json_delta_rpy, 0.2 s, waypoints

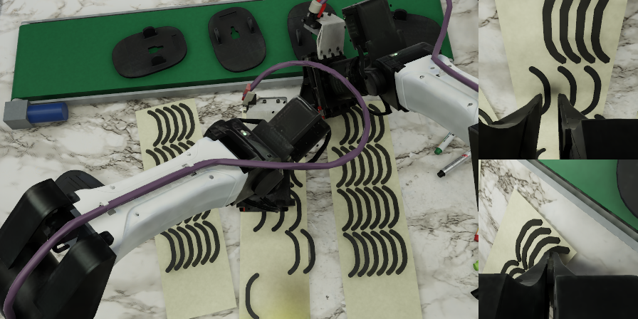R 429 1 18, 18 74 -64, 50 -63 -59, 0. L 276 49 28, 31 0 -95, 2 -100 1, 17. Camera 4 0 852, 38 10 -92, 4 -99 -9

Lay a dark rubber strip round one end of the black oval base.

{"right": {"position": {"x": -3.8, "y": -2.0, "z": -7.6}, "rotation": {"roll": -1.9, "pitch": 1.4, "yaw": -0.4}}, "left": {"position": {"x": -3.9, "y": 4.2, "z": -16.0}, "rotation": {"roll": 1.6, "pitch": 2.2, "yaw": 0.6}, "grip": 0.21}}
